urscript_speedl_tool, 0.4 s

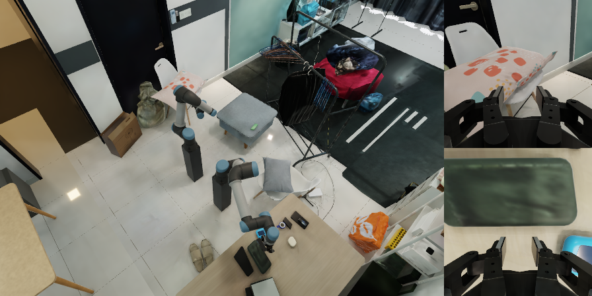R 319 1911 531, -3 100 -2, -47 0 88, 34. L -289 2029 2154, -22 25 94, 97 17 18, 43. Camera 2728, 0 80 60, 100 0 0

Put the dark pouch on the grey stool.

speedl(in_tool([0.021, -0.083, -0.002, 0.21, -0.15, 0.71]), a=5) # right
rq_move(154) # right
speedl(in_tool([0.000, 0.000, 0.000, 0.00, 0.00, 0.00]), a=5) # left
rq_move(127) # left
